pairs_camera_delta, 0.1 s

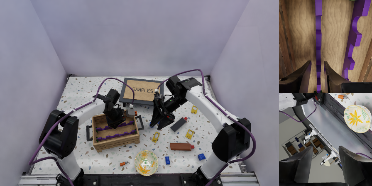R 71 149 684, -73 62 28, 62 43 65, 52. L -141 190 884, 32 57 75, 24 72 -65, 22. Camera 871, 2 -62 -78

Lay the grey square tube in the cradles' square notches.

R: position x=+0 y=+0 z=+0 rotation rx=+0.1 ry=+0.0 rz=+0.1 grip=+1 | L: position x=-1 y=-13 z=-29 rotation rx=-1.4 ry=-0.5 rz=+0.1
